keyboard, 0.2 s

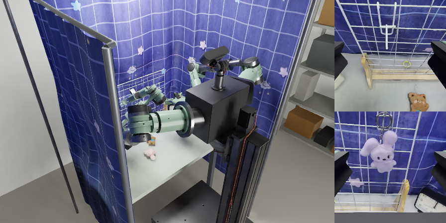R 15 926 1549, -57 18 80, 80 -11 59, 75. L -247 856 1378, -49 61 62, 77 -2 63, 74. Camera 1265, 0 56 83, 100 0 0

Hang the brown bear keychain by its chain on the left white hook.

R> d7 r6 w2 k2 e1
